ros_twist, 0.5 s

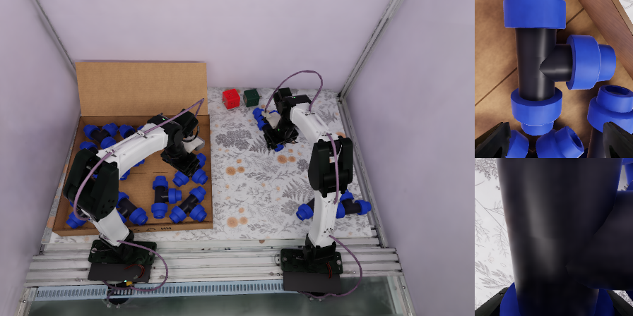R 400 -187 95, 5 7 -100, 51 -86 -3, 55. L 272 136 109, 4 -14 -99, -55 -83 9, 63. Camera -182 3 989, 50 -5 -87, 3 -100 7

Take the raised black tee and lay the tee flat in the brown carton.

right_twist: {linear: {x: 0.006, y: 0.111, z: 0.051}, angular: {x: 0.63, y: -0.31, z: -0.15}}
right_gripper: {position: 0.040}
left_twist: {linear: {x: 0.048, y: -0.067, z: 0.068}, angular: {x: -0.62, y: -0.16, z: 0.20}}
left_gripper: {position: 0.062}
